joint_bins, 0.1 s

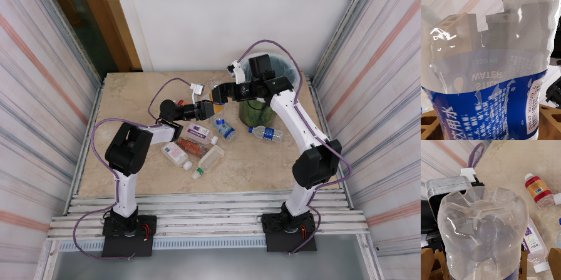R joints 20 102 102 -45 -40 10, 398 -45 304, 30 79 -54, 56 -60 -57, 92. L joints -27 119 68 78 61 -74, 364 -48 275, -1 -98 20, -66 16 73, 55. Camera -161 -1 969, 49 -1 -87, -2 -100 0

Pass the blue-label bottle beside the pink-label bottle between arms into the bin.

130 129 127 130 129 129 244 128 128 128 128 128 128 39
